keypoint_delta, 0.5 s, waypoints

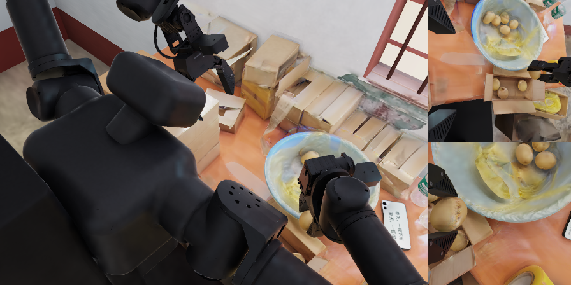R 245 850 407, 3 100 7, 18 6 -98, 53. L 9 665 621, 39 88 -27, -69 8 -72, 108. Camera 1011, 0 79 62, 100 0 0

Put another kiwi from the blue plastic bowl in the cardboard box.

R433528448475504473509496498 L500500500500500500499501500
